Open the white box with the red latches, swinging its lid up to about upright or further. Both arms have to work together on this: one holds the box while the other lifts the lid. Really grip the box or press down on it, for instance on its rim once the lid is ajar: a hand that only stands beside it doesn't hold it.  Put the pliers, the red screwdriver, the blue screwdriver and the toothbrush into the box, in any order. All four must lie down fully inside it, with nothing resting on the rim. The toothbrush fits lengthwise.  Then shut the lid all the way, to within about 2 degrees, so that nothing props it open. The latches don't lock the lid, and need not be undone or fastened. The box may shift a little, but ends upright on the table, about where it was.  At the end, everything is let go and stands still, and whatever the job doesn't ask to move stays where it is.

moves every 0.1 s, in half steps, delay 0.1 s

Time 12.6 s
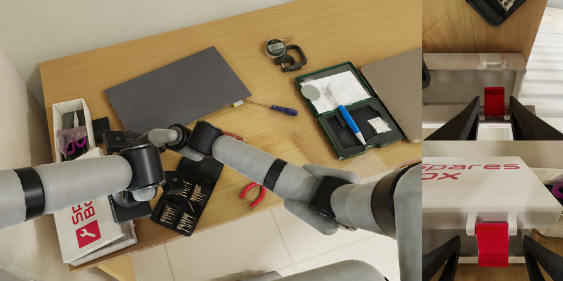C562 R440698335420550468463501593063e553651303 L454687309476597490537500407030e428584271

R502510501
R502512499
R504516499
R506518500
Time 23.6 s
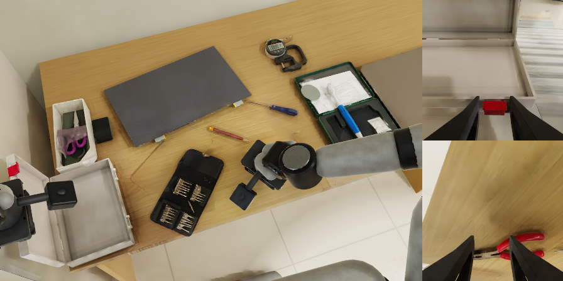C562 R534701339514597518421500561035e597603309 L416663294490599496537500407030e428563222

R511474507496494499500
R506490502
R502500494
R500500494
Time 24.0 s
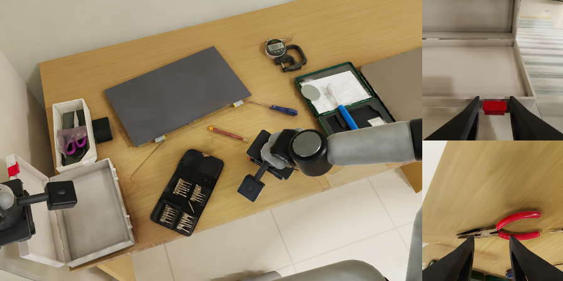C562 R535697341514597519419500558035e599598308 L416663294490599496537500407030e428563222

R500500494
R500500494
R500502494
hold
R495500503502496501500e500500500
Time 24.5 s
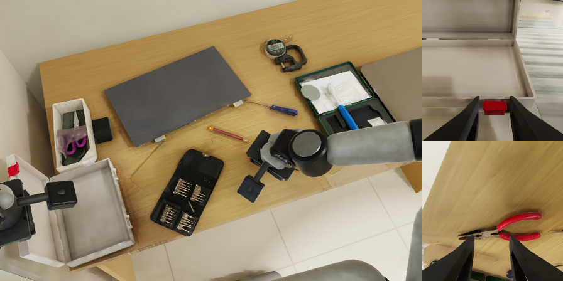C562 R535697340514597518419501559035e598598308 L416663294490599496537500407030e428563222

R485500519509486504500e495498503
R468498537516470508500e490494506
R453494554526456511500e485490511
R440488563532444512500e480488513
R430488554532432512500e476486514
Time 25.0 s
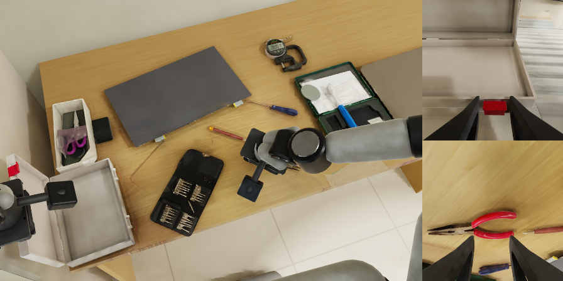C562 R527697348500594533406488532035e596597309 L416663294490599496537500407030e428563222

R430490540529422509500e473482516
R435494520523416506500e469480517
R451502504516412500500e467478516
R474510487508412494500e465476516
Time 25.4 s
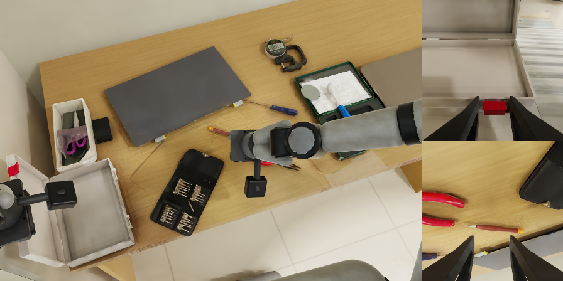C562 R515696352476588540404482480035e591594312 L416663294490599496537500407030e428563222

R504516478500416484500e465474514
R532520479494422476500e466474512
R560518484489430470500e465474509
R581510492486442465500e467474508
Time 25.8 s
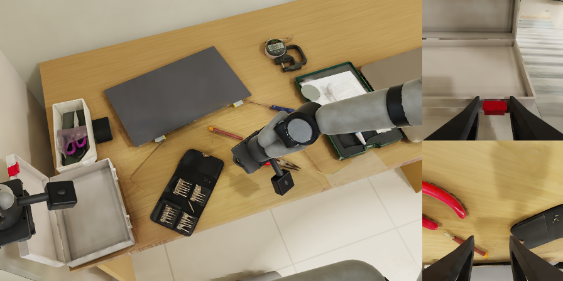C562 R520701346470594517433492426035e584589315 L416663294490599496537500407030e428563222

R591500501485454461500e469474507
R586490510487466464500e472478505
R578486512490474468500e479482503
R561486512492482475500e483486502
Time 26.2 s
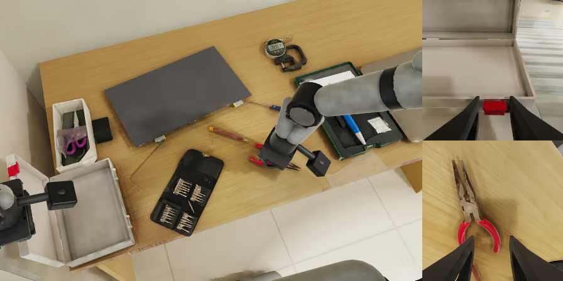C562 R538701347493600502454498411035e579585316 L416663294490599496537500407030e428563222

R537488510496490484500e489492501
R515494506498496493500e496496501
R506498502
R503498503
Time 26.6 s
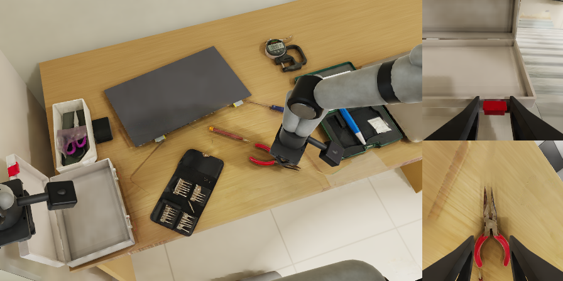C562 R542699348499600500457500410035e577583316 L416663294490599496537500407030e428563222

R503498503
R503500503
R503500503
hold
hold
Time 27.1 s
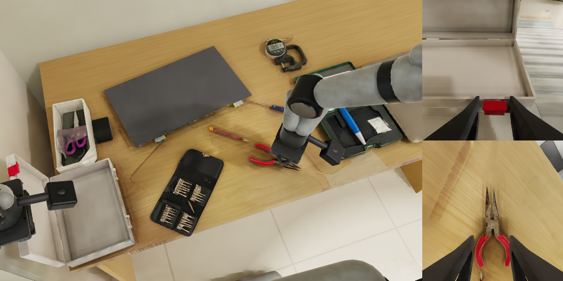C562 R543699348500600500457500410035e577583316 L416663294490599496537500407030e428563222

hold
R498510501500496500500
R495522503500492500500
R492530500499490502500
